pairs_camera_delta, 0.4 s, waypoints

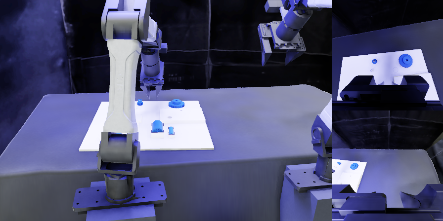R 346 -152 982, -10 40 91, 99 -5 13, 74. L -47 -50 1098, 4 55 84, 100 4 -8, 23. Camera 441, 0 -93 -38

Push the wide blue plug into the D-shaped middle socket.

R: position x=+0 y=+0 z=+0 rotation rx=-0.1 ry=+0.0 rz=-0.1 | L: position x=+81 y=-17 z=+45 rotation rx=-2.6 ry=+1.9 rz=+0.0 grip=+1
